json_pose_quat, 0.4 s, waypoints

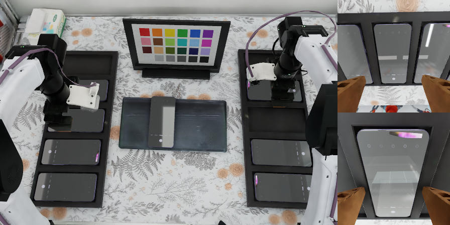R 467 -301 31, 0 0 -100, 100 -1 0, 91. L 357 296 92, -1 -1 -100, -100 0 1, 88. Camera -6 -3 863, 42 3 -91, 2 -100 -2
{"right": {"position": [0.467, -0.301, 0.031], "rotation": [0.002, 0.712, 0.703, 0.001], "gripper": 0.091}, "left": {"position": [0.357, 0.296, 0.092], "rotation": [0.004, 0.707, -0.707, 0.000], "gripper": 0.088}}

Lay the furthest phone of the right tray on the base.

{"right": {"gripper": 0.062}, "left": {"rotation": [0.003, 0.707, -0.707, 0.001]}}
